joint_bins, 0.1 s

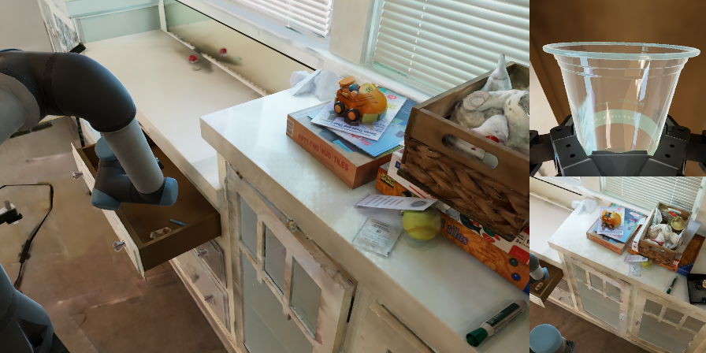R joints -145 -2 71 -193 -93 135, 577 549 63, 49 28 -83, -87 26 -42, 66. Camera 23 -450 908, 59 53 -61, 66 -75 0

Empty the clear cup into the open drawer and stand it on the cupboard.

132 124 124 150 114 125 198
